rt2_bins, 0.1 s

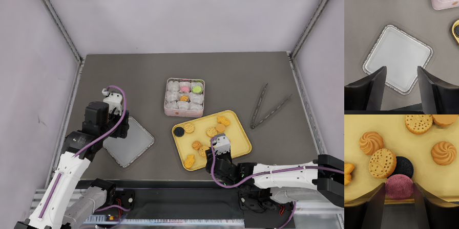R 166 -118 31, 79 22 -58, 27 -96 0, 43. L 238 241 197, 73 -19 -66, -25 -97 0, 50. Camera -159 13 965, 49 4 -87, 1 -100 -4

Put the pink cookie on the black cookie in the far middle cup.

0 128 128 142 127 128 128 255 128 128 128 128 128 128 107
